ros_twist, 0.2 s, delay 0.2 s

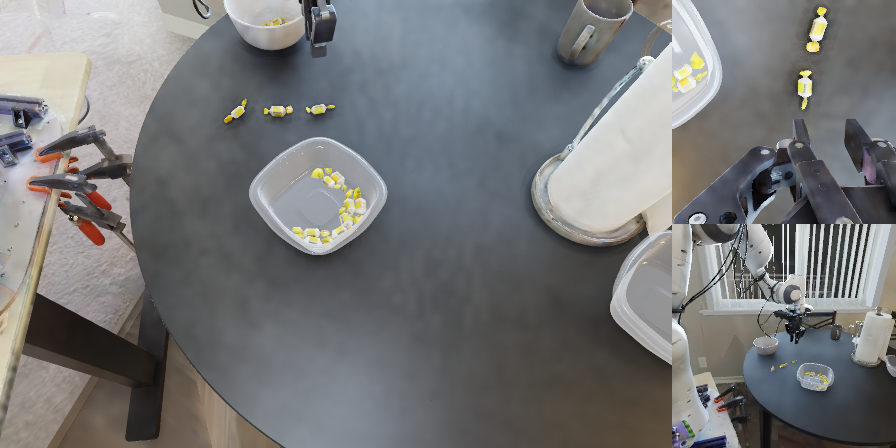R 570 152 149, 0 0 -100, -18 98 0, 32. Camera 560 -374 587, 4 46 -89, 100 -7 1

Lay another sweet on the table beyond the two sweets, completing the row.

finished: true
